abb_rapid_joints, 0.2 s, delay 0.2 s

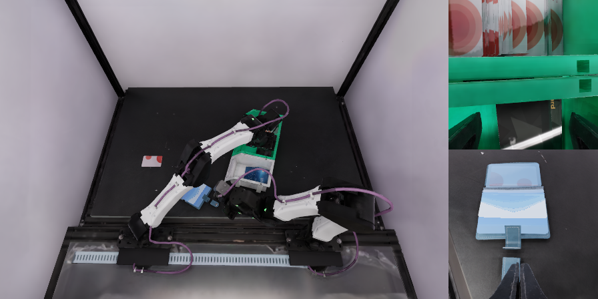R joints 73 86 26 25 10 8, 138 38 72, 41 71 -58, 87 -50 0, 0. L joints -50 150 139 -56 -6 -34, 392 -143 58, 33 -24 -91, -29 -95 15, 66. Camera -182 -3 965, 51 3 -86, 2 -100 -2
T_ROB_R: MoveAbsJ [73.2,86.4,25.7,24.5,10.3,7.7], vmax, fine, tool0;
T_ROB_R: g_MoveTo 0.0;
T_ROB_L: MoveAbsJ [-50.0,150.0,139.3,-56.0,-5.8,-33.9], vmax, fine, tool0;
T_ROB_L: g_MoveTo 66.1;

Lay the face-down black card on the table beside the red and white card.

T_ROB_L: MoveAbsJ [-50.1,149.4,135.3,-52.1,-5.8,-32.4], vmax, fine, tool0;
T_ROB_L: g_MoveTo 65.8;
